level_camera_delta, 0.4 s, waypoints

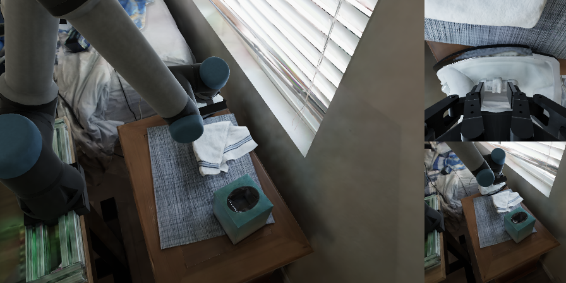R -55 686 707, -22 83 51, -92 0 -39, 33. Camera 788, 0 79 61, 100 0 0

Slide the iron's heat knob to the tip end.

R491523513500500500490
